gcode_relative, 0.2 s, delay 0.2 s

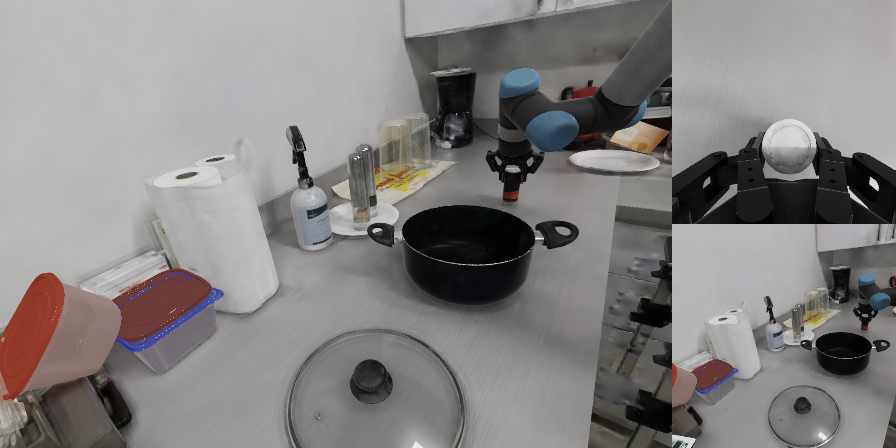R 511 -426 86, 5 -45 -89, -99 -12 0, 38. Camera 318 522 430, 61 -65 -45, -77 -63 -13

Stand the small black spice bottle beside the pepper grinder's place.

G91 G1 X-0.4 Y0.2 Z0.2 A-0.1 B-0.1 C0.2 S65.4
